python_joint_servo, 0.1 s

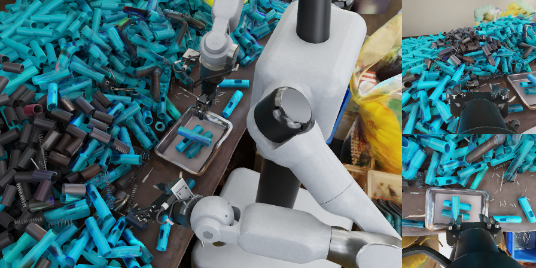R joints -142 -58 88 128 166 9 64, 285 -68 103, 11 0 -99, -2 -100 -1, 50. L joints 120 -71 -69 -137 -27 29 30, 296 316 156, 78 -23 -58, -28 -96 2, 88. Camera -105 830 1217, 26 -57 -78, -91 -41 0
right.servo_j([-2.479, -1.008, 1.529, 2.240, 2.895, 0.164, 1.112])
right.gripper.move(0.050)
left.servo_j([2.096, -1.233, -1.197, -2.384, -0.472, 0.507, 0.520])
left.gripper.move(0.088)

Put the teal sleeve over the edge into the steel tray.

right.servo_j([-2.710, -1.111, 1.777, 2.094, 2.906, 0.161, 1.302])
